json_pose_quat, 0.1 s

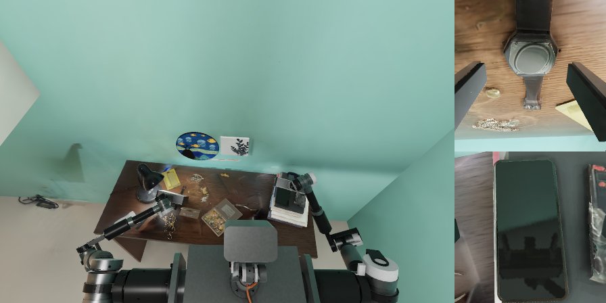R 524 -290 190, 49 -14 -86, -29 -96 0, 82. L 528 311 32, 46 -12 -88, 25 97 0, 49. Camera -102 60 1281, 62 -2 -79, 0 -100 3
{"right": {"position": [0.524, -0.290, 0.190], "rotation": [0.038, 0.955, -0.139, 0.260], "gripper": 0.082}, "left": {"position": [0.528, 0.311, 0.032], "rotation": [0.245, 0.121, 0.961, -0.033], "gripper": 0.049}}

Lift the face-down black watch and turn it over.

{"right": {"rotation": [0.038, 0.955, -0.140, 0.260]}, "left": {"position": [0.529, 0.313, 0.031], "rotation": [0.245, 0.121, 0.961, -0.034], "gripper": 0.048}}
